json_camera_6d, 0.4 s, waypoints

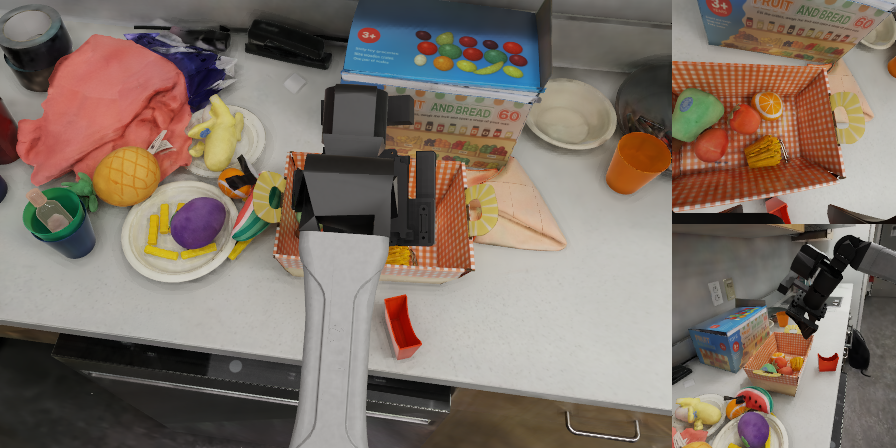R 64 15 673, 31 -1 95, 95 1 -31, 74. Camera 769, 0 -51 -86
{"arm": {"position": [0.064, 0.015, 0.673], "rotation": [0.005, -1.000, -0.017, 0.951, 0.010, -0.308], "gripper": 0.074}}

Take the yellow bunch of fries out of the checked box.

{"arm": {"position": [0.068, 0.022, 0.695], "rotation": [-0.002, -0.999, 0.037, 0.954, -0.013, -0.300], "gripper": 0.074}}
